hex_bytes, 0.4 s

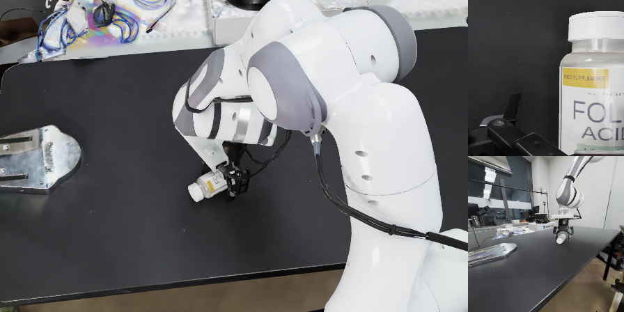R -35 1142 834, -20 96 -17, -58 3 82, 87. Camera 1156, 0 78 63, 100 0 0

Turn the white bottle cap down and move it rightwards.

8028017F680A7FA8029C2
